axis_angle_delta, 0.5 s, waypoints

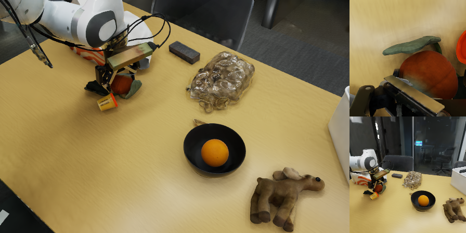R 598 157 35, -1 -3 -100, -98 21 0, 88. Camera 138 -466 735, 51 42 -75, 65 -76 1

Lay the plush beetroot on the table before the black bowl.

position: 0.7 0.3 -0.8; rotation: 0.80 -0.11 0.59 1.7
